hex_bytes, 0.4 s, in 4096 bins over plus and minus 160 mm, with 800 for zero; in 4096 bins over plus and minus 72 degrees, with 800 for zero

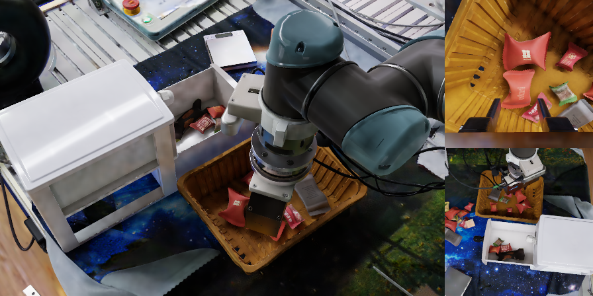R 87 672 381, 0 100 0, 35 0 94, 47. Camera 724, 1 79 61, 100 -1 0

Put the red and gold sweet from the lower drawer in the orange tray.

B44B0161C7FA7FFB7DA5B
